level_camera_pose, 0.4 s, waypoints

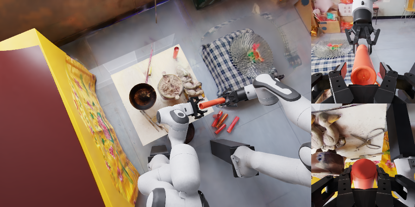R 425 1114 157, -82 52 -23, 27 0 -96, 36. L 289 1041 117, 87 44 24, 27 -1 -96, 59. Camera 1285, -1 99 12, 100 1 0
R606778289418552477527500404036 L572760279587544524527499404059

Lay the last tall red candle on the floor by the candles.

R622789288419554476529500404000 L557753275586544524527500404085
